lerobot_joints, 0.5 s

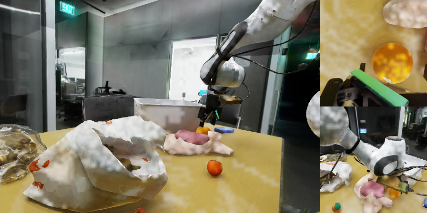R joints -43 8 11 -127 2 145 -26, 499 -313 70, 17 -5 -98, 16 99 -2, 87. Camera 84 473 267, 69 -71 -13, -71 -70 7
{"j1.pos": -43.3, "j2.pos": 7.8, "j3.pos": 10.5, "j4.pos": -126.7, "j5.pos": 1.9, "j6.pos": 145.3, "j7.pos": -26.1, "grip.pos": 100}

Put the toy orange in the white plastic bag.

{"j1.pos": -42.6, "j2.pos": 12.9, "j3.pos": 10.3, "j4.pos": -125.5, "j5.pos": 0.2, "j6.pos": 149.3, "j7.pos": -24.2, "grip.pos": 100}
